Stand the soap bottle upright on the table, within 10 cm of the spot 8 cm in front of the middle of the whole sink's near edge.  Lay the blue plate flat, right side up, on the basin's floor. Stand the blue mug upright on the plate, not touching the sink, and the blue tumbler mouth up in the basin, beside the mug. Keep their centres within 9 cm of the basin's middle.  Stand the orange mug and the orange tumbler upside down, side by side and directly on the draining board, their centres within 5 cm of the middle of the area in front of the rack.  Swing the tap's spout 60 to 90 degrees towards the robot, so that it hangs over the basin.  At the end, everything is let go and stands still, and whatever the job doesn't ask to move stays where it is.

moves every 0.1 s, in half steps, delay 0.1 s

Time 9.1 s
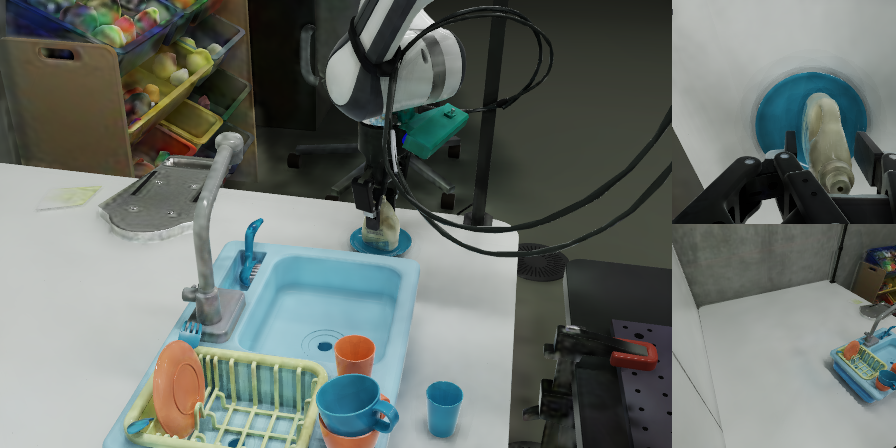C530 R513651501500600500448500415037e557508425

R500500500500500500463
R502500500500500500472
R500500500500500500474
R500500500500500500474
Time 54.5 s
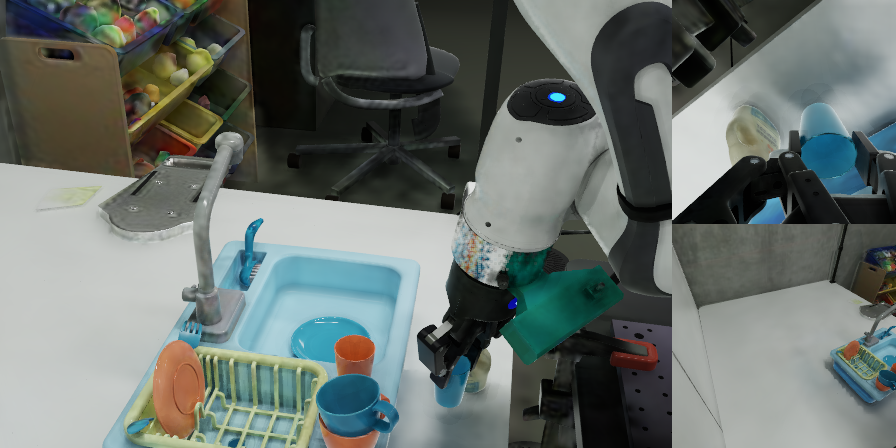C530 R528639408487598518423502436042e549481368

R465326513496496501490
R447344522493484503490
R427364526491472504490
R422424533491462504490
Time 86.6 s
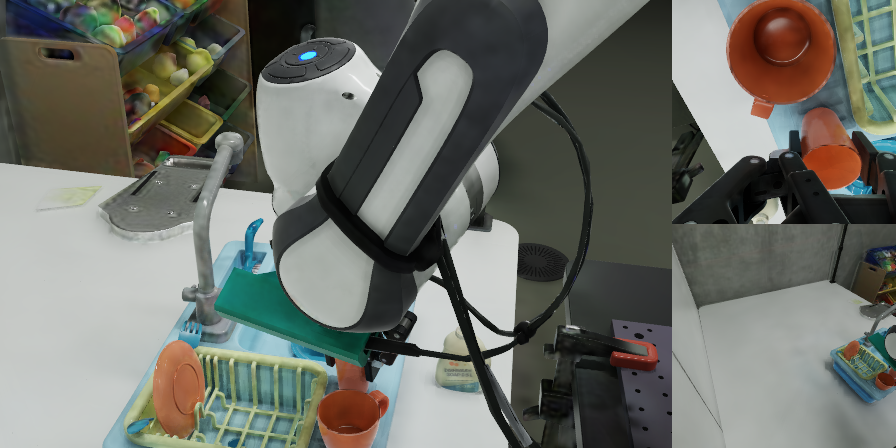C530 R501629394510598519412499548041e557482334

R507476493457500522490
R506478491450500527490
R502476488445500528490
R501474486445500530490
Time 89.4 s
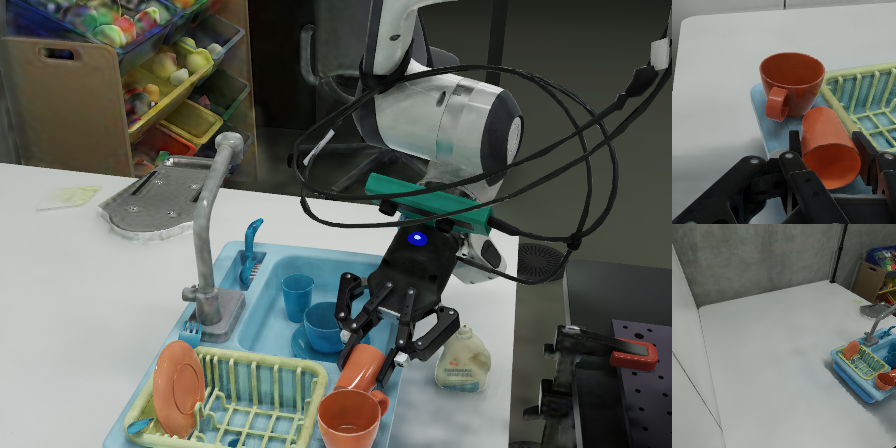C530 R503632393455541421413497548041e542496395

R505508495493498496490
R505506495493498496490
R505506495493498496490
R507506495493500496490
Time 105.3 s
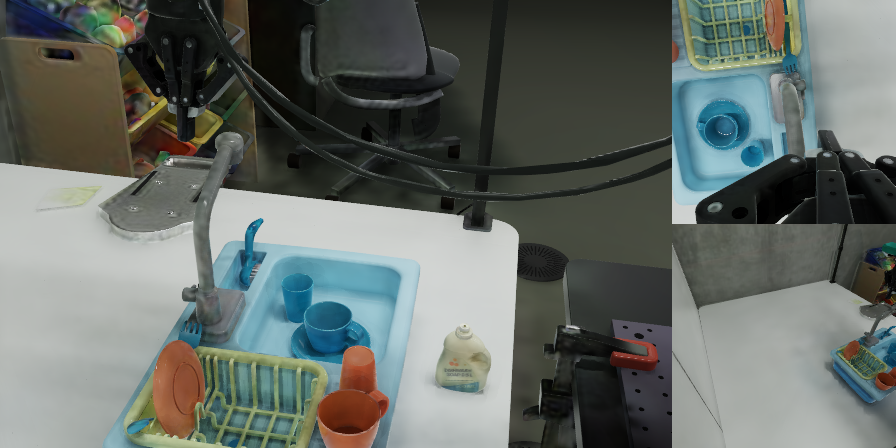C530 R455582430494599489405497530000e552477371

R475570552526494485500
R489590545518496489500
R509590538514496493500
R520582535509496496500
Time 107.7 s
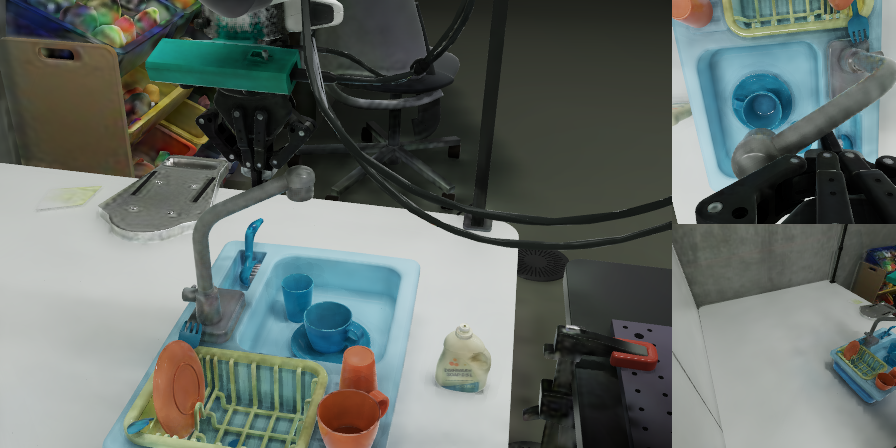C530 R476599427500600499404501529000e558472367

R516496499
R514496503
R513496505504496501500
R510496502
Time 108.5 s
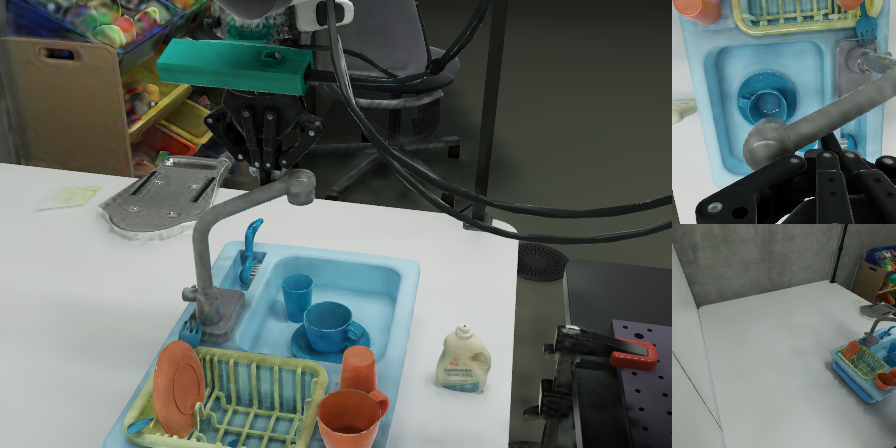C530 R479598426500600500404500527000e561470367

hold
hold
hold
hold
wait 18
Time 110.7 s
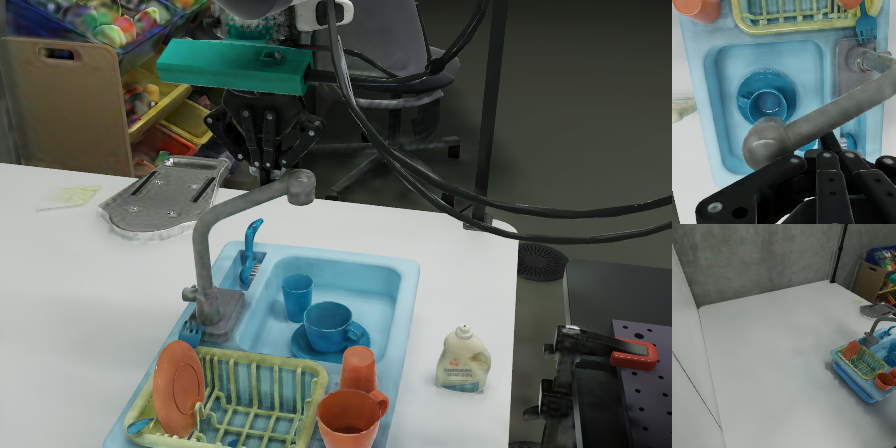C530 R478598427500600501404500527000e561470367

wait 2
R496482507
R493464515
R498428502505500497500
R508398481509500494500
R520394441520500490500
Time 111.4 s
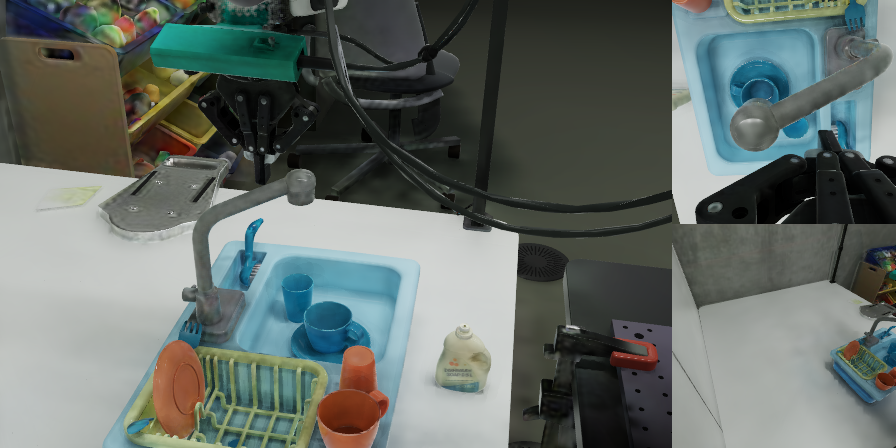C530 R477592430501600506404499527000e564469366

R529402406529500489500
R539438386535500487540
R551474380537500487540
R555516391537502487540
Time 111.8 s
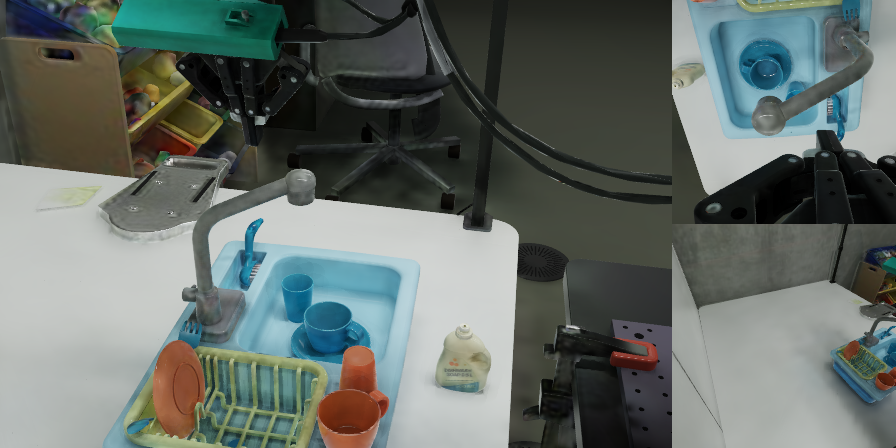C530 R477579418507596528404499527011e573464364

R553542407535502487540
R546546434527502487540
R540552441529502486540
R536554444534502484534
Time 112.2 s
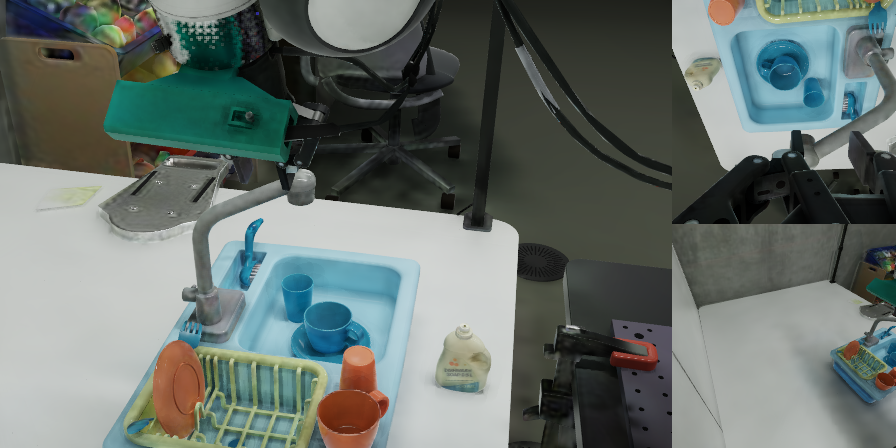C530 R482585405511589544404498527047e575464359

R533552449533502486525
R531556445536500485516
R531560445538502483507
R528554453536502485500
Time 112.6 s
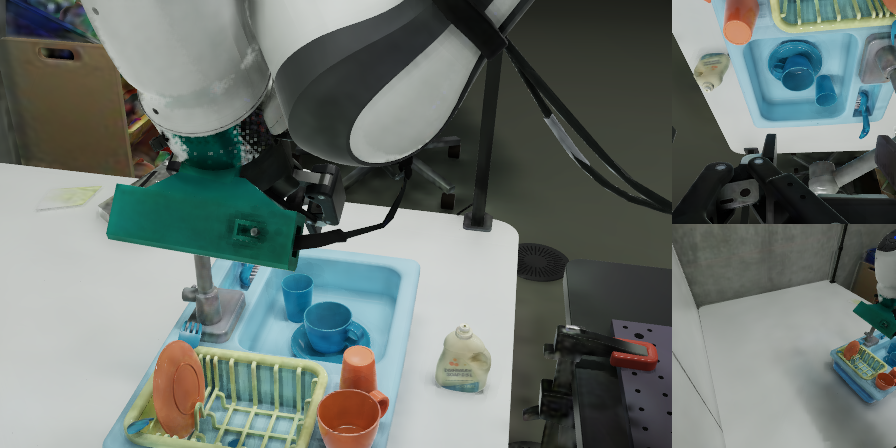C530 R485593396515580558404498527073e570468348

R524554450538502485500e452556415
R520554449542502484500e449568408
R517546455538502485500
R516548450540500484500
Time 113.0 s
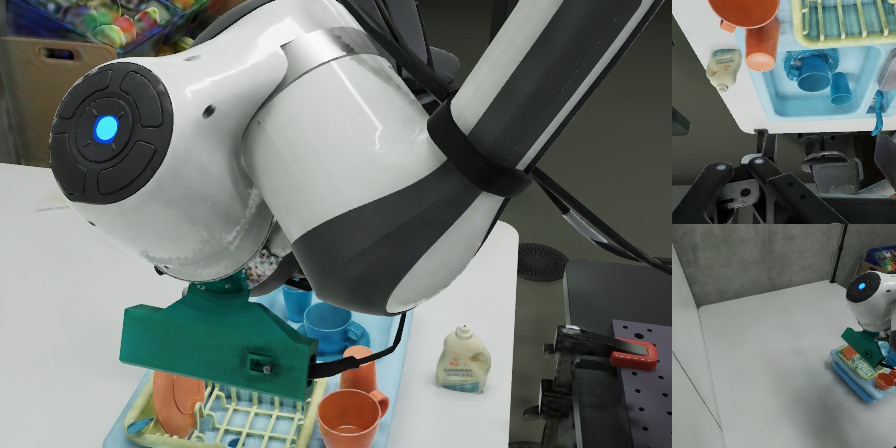C530 R488601387519567571404498528073e564476336

R517552446542502484500
R518548451538502485500
R520554443538504485500
R522560439538506483500
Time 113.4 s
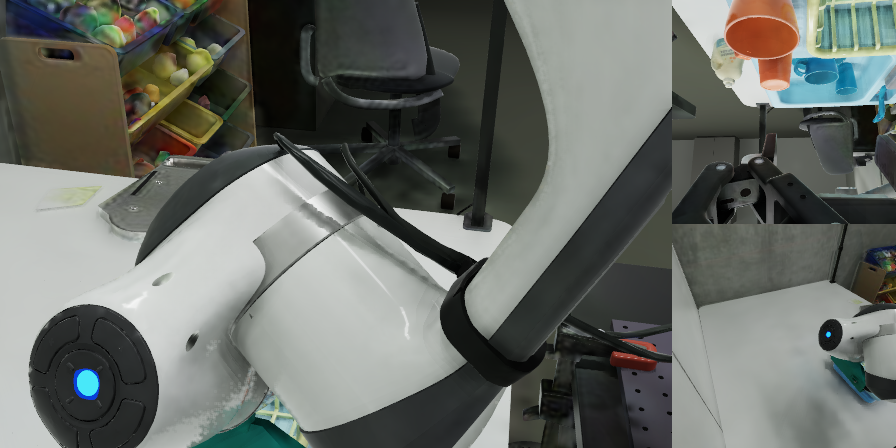C530 R490608379521551583403497526073e559487323

R522554443534506484500
R520560439536506483500
R522558439536506483500
R522558441534508484500
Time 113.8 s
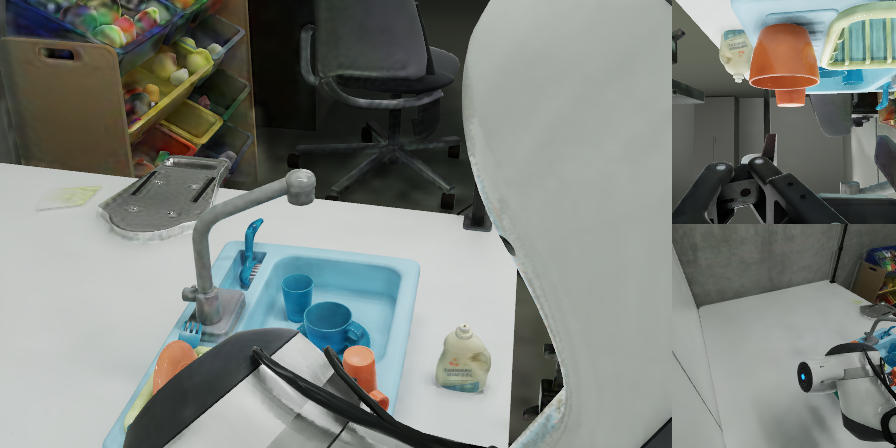C530 R492615371523534591403498525073e557502312

R522556451531508486500
R522550462527508487500e490616457
R522544472521508488500e495602466
R521536478516508489500
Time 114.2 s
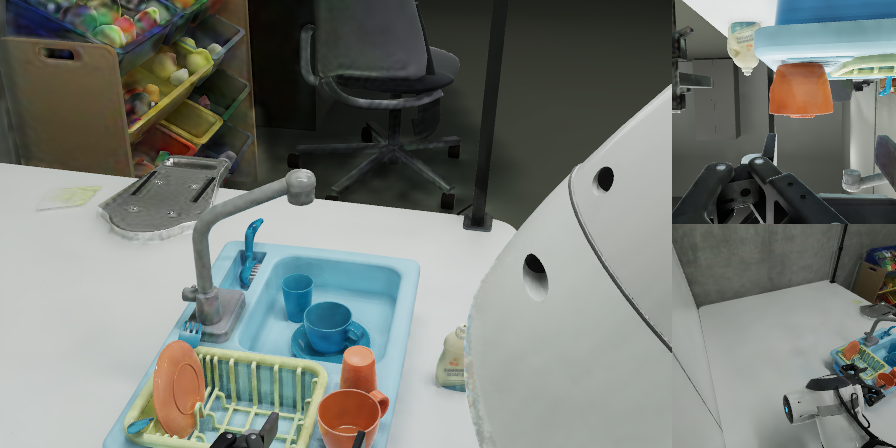C530 R494623365524520595403497525073e555517305

R520526482515508489500
R517514487508510489500
R517510497504510491500
R519508506502510492500
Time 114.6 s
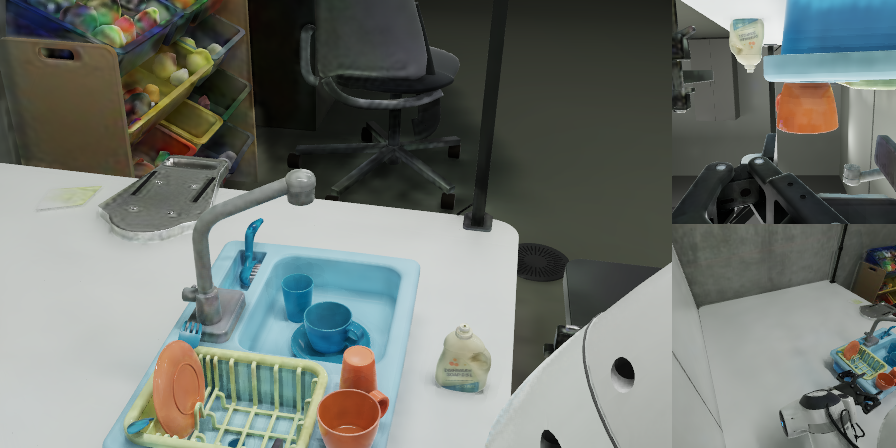C530 R494626363523513596403497524073e556526302

R522506511500510492500e503514496
R525506515500510492500e503512495
R524506513498510491500
R523506509498508491500
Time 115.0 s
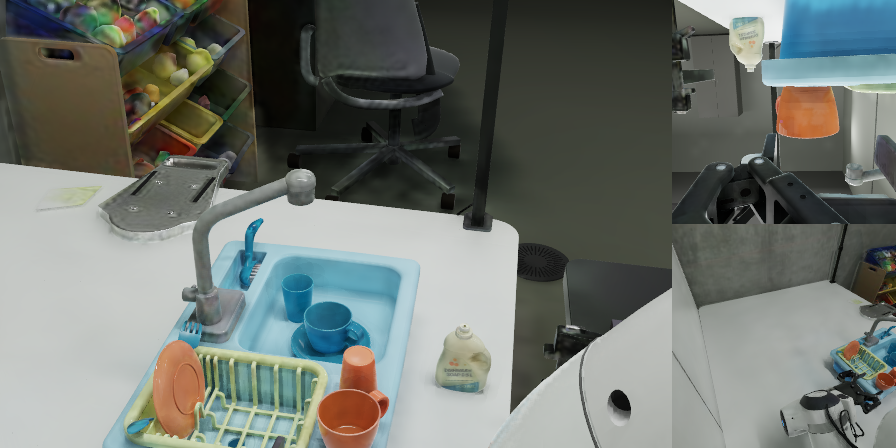C530 R495626365525511596403495525073e556528302

R522506504496508489500
R520506502494506489500
R520506500494506489500
R520504500494506489500
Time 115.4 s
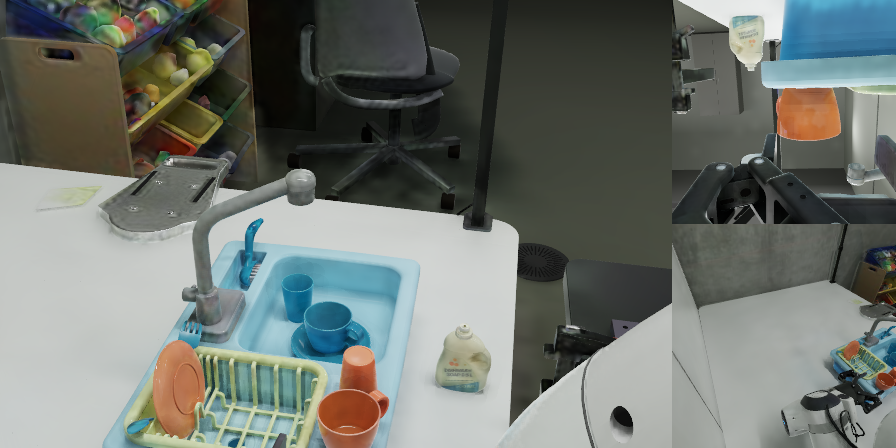C530 R495627365525511596403496526073e556528302

R518502502496506491500
R514500503497504493500
R510498502
R506496501
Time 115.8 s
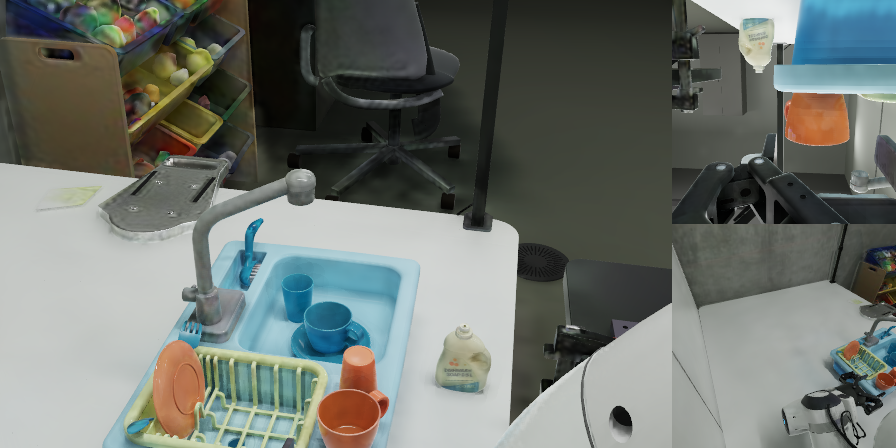C530 R497628365527512595404500528073e556528302

R504496501
R502496498
R502496498
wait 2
R502500513
R503502527
R506506542
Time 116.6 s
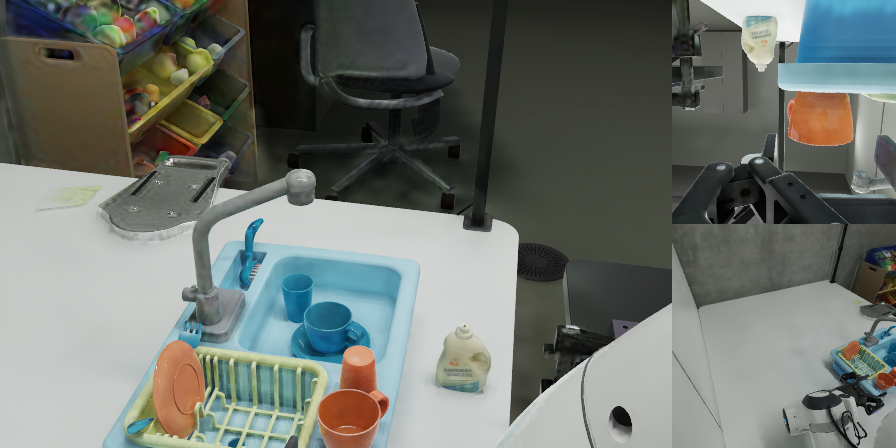C530 R498627366528511595404500528073e556528302

R505510548
R500514541
R499518536e502500498
R498518532495496503500e502502498
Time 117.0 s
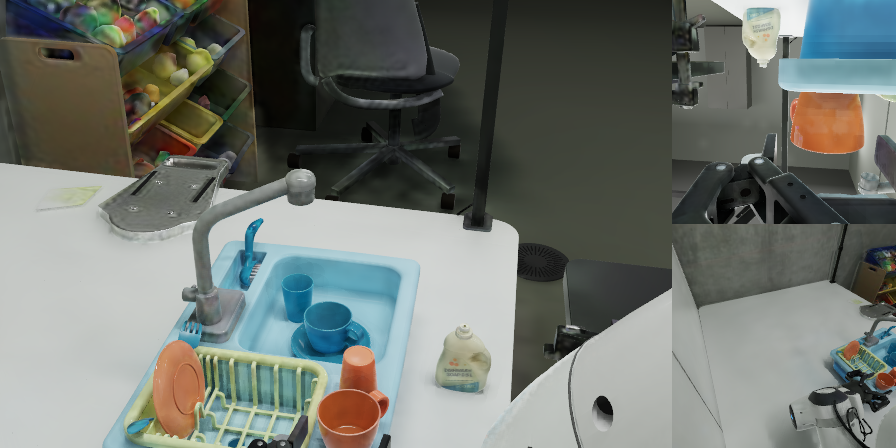C530 R500627372530509595405500530073e556528302

R498518528495496503500
R499518524
R496518518
R496518518
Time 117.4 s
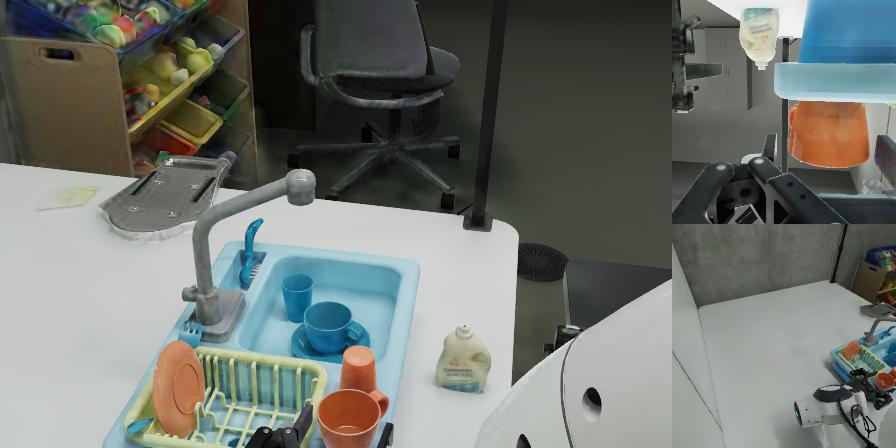C530 R501627375530510595405500530073e556528302

R496518520
R496518522e508512491
R494516517e508512491
R494516511
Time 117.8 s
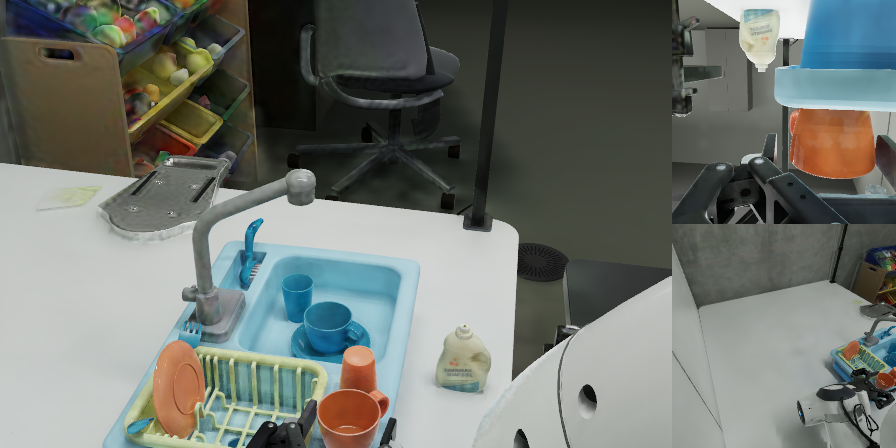C530 R502628378530510595405500530073e556528302

R491516506
R491516506
R489516506
R488516508
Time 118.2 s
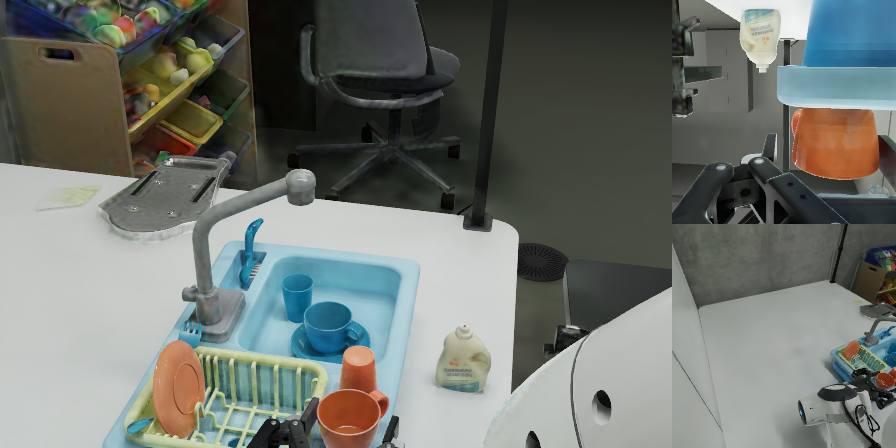C530 R502628378530511595405500530073e557528301

R491514506
R495510505
R498506502
hold
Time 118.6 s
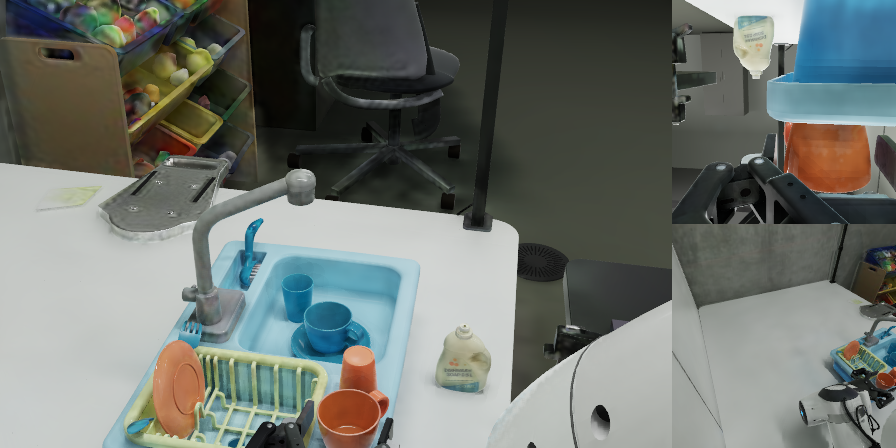C530 R501630379528512595404500528073e557529301

hold
hold
hold
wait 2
R500500500500502500460
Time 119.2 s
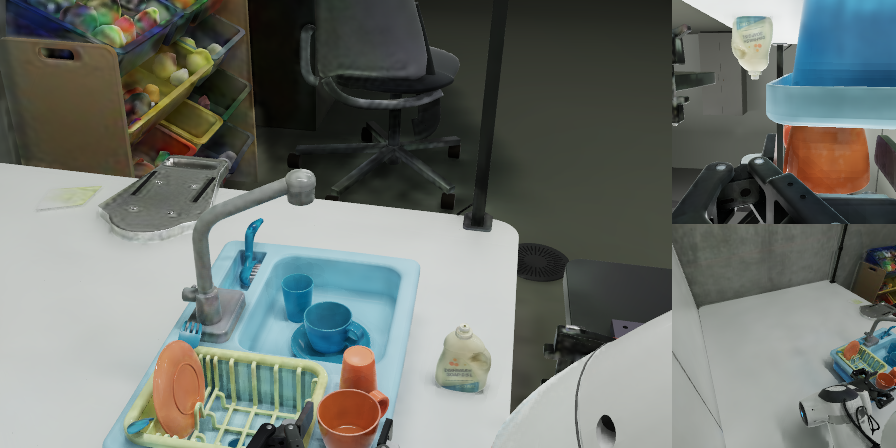C530 R500630379528511595404500528073e557530301

R500500500500502500460
R500500500500502500460
R498500500500502500460
R498500498500500500460
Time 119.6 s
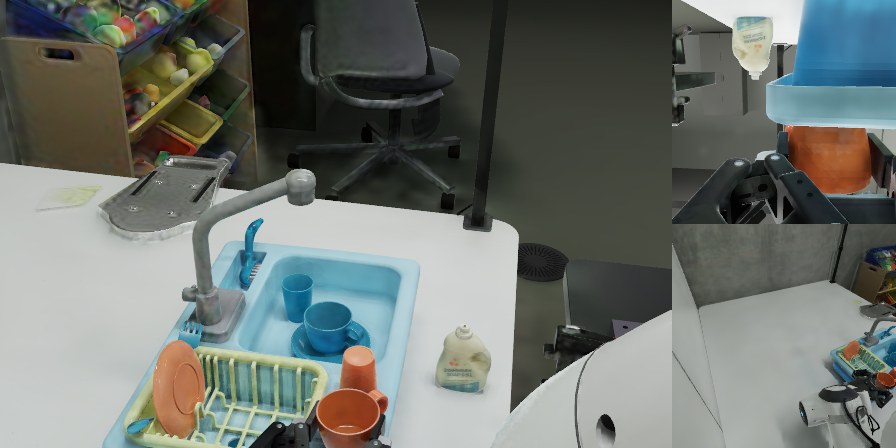C530 R501630379528512595404500528057e557530301

R498500498500500500460
R498500498500500500460
R498500500
R498500498
R500500500
R500500500
R500482500498500498490
R500464500499500496490
R500436500495500485490
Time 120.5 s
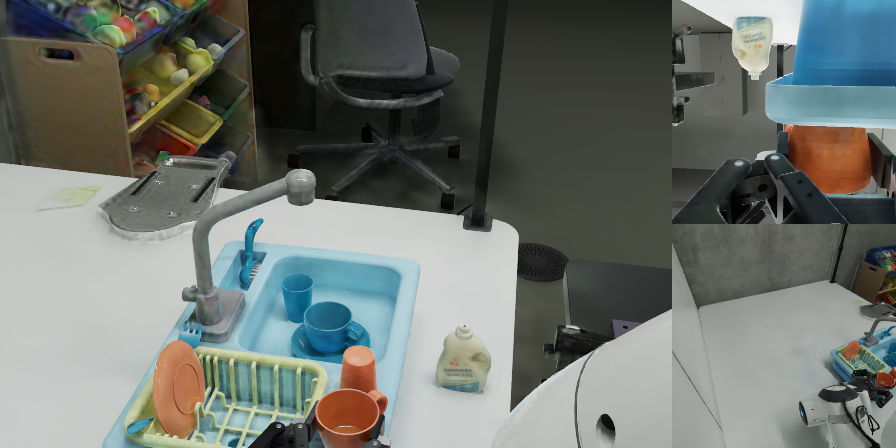C530 R500629379528512595404500528057e557528301

R502412498495498476490
R508412500495498476490
R515422499496496481490
R518444500483492442490
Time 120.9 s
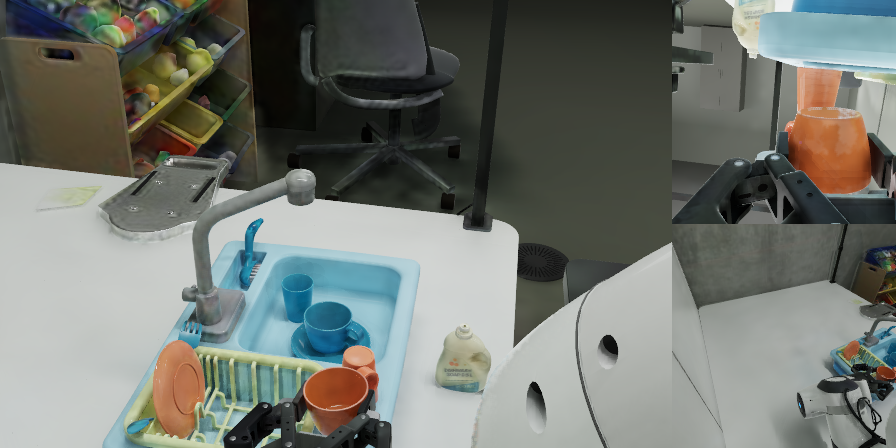C530 R498621378529513595404510528057e557523302

R520462500473484403490
R520476502464480372490
R518486502459480357490
R516488503456482352490
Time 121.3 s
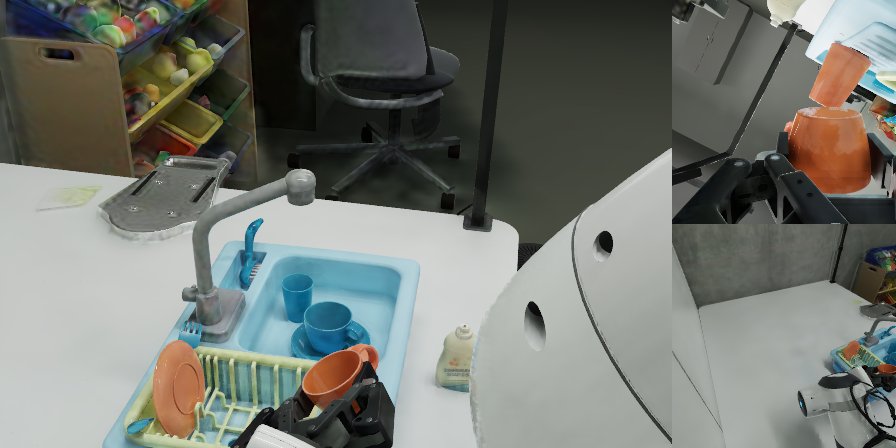C530 R499618378527511596423562515057e555517306

R512486502455482350490
R510484500453482350490
R509484498455482350490
R507484497455480350490
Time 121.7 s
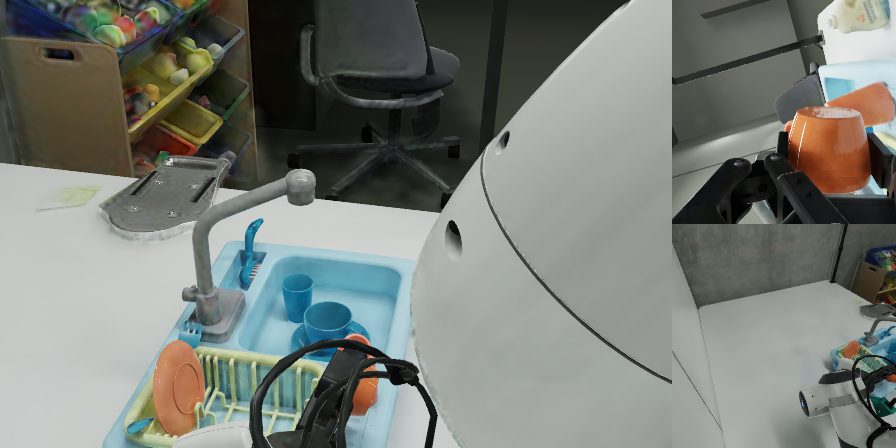C530 R500618379529512595489599490057e549512313

R505484497455480350490e465460564
R505486497455478350490e467466563
R503486496455478350490
R501486496455478350490
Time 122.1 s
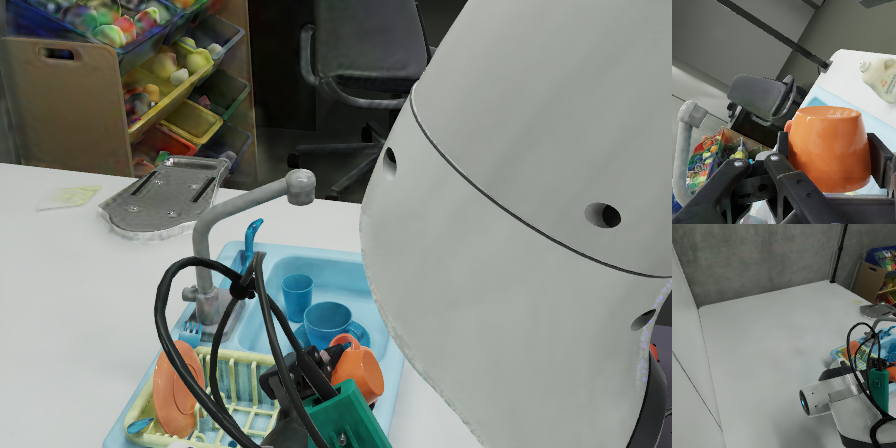C530 R500618379529513595562573471057e544508321

R501486496457478351490
R501500496471480390490
R500512498486480428490
R502528498495478456490
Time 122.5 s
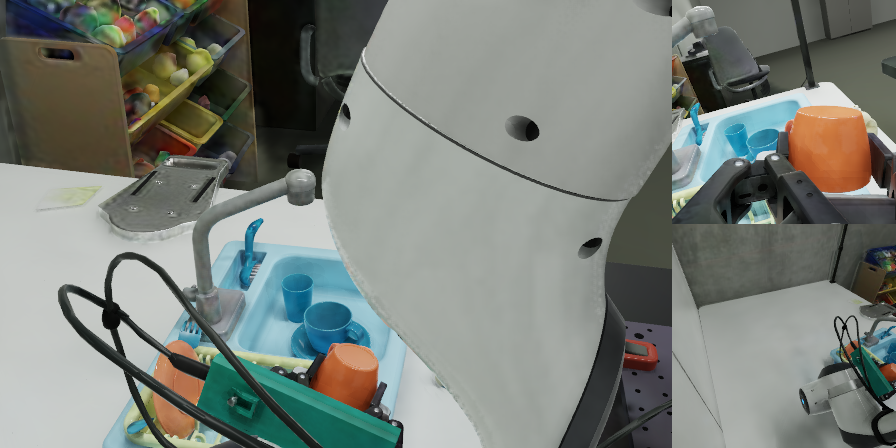C530 R500619379529514595594517469057e541507326

R504538499500476467490
R506544499503478474490
R506544501504482482490
R502540502502486490490
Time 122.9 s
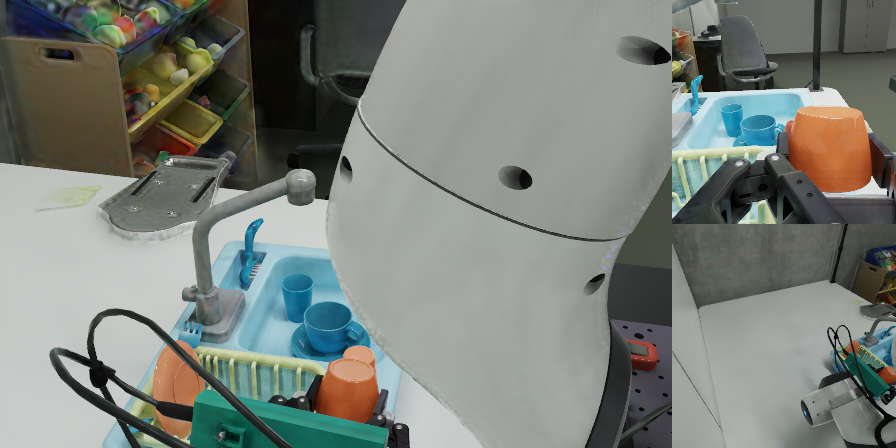C530 R502623378524510597597502476057e540510325

R496534501501488496490
R492532498500490498490
R490530498500492500490
R491530496500492500490
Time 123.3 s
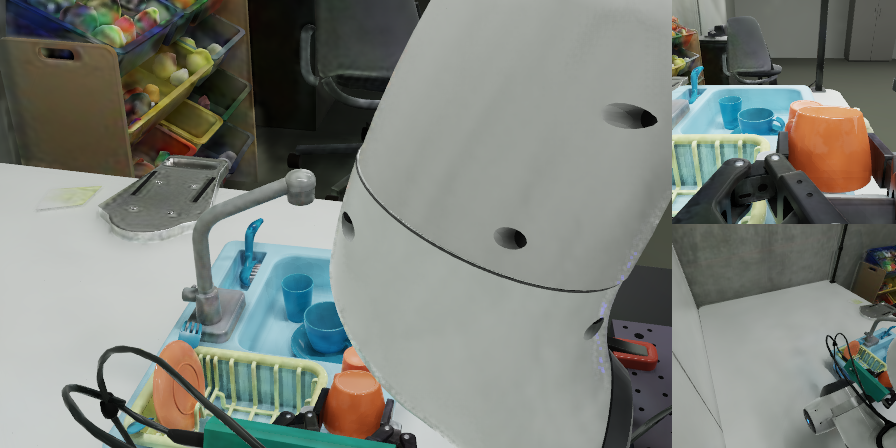C530 R502627379522509597598500478057e539513325

R491532496500492500490
R491526496500492500490
R492522498500492500490
R492516498500494502490
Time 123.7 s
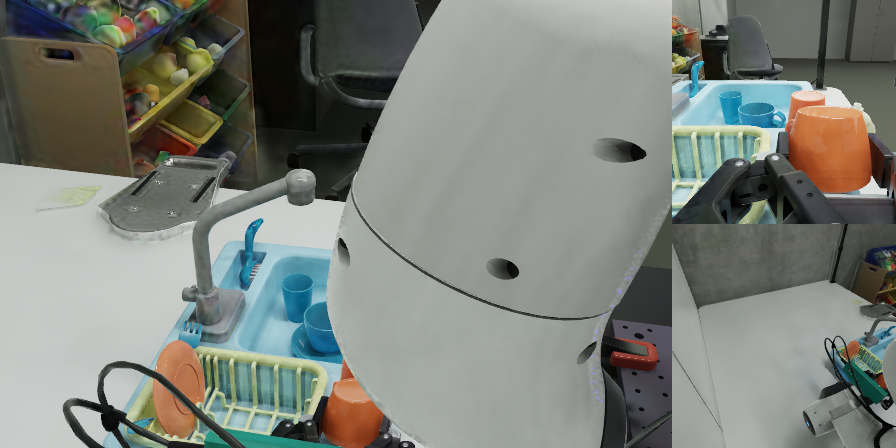C530 R502629379522508597598499478057e539515324

R492514498500494502490
R493512496500494502490
R492512498500494502490
R494512499500494502490
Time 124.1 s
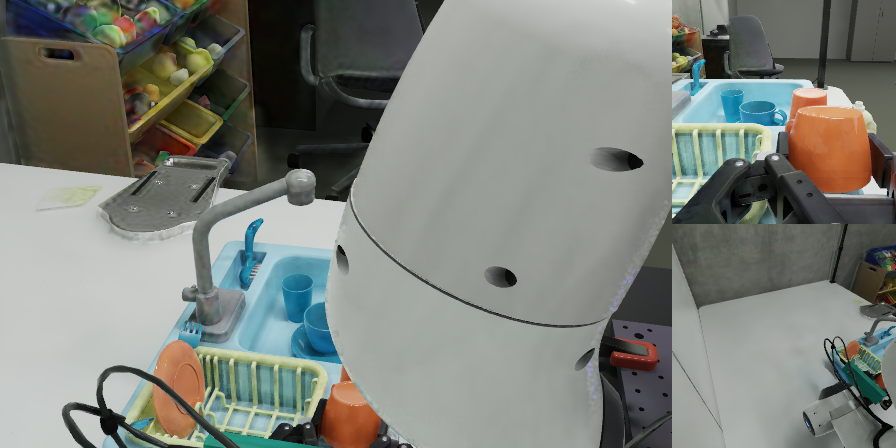C530 R502630379521509597598499479057e539516324

R496508499
R500506500
R500502498
hold
